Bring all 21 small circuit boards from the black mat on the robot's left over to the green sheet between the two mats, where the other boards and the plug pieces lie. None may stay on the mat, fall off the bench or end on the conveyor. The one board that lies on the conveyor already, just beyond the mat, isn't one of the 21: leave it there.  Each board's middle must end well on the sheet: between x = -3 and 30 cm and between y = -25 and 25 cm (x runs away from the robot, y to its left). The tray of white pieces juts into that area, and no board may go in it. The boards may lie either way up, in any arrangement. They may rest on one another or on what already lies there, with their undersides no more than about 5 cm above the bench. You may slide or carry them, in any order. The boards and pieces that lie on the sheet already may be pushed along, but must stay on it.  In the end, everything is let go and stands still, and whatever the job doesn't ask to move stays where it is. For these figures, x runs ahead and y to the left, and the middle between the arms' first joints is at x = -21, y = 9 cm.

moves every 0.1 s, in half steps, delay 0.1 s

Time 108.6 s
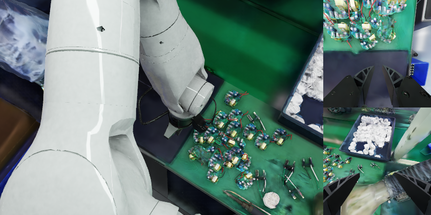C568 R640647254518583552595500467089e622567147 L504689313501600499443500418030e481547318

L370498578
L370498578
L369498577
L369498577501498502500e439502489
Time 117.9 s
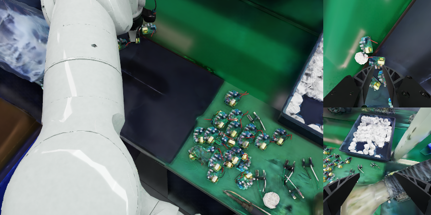C568 R640647254518583552595500467089e622567147 L475690400498597526507526404030e473576321

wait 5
L502514499
L502530499500502500500
L501542497
L498542497
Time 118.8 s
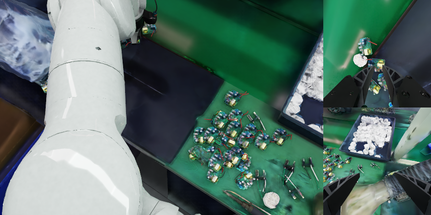C568 R640647254518583552595500467089e622567147 L476695400499596526507526404030e474580320

L498530497
L496518498
L497508499
L499504498
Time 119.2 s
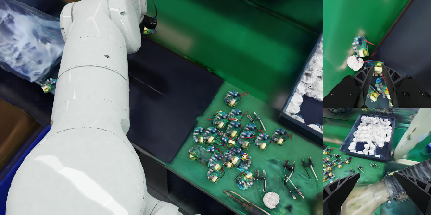C568 R640647254518583552595500467089e622567147 L476699400498597526506526404030e476586319

hold
hold
L500498500500500500470
L500498500500500500470
